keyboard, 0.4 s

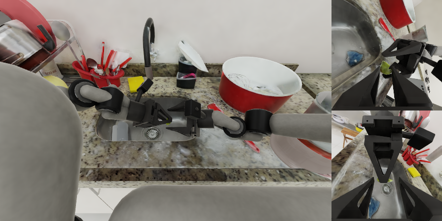R 17 364 322, -93 28 23, 8 -45 89, 59. L 3 361 316, 82 54 19, 57 -71 -41, 27. Base. Camera 476, 0 71 71, 100 0 0

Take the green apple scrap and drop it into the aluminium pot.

R> a7 f1 w8 i1 e1 L> d1 r1 w1 x5
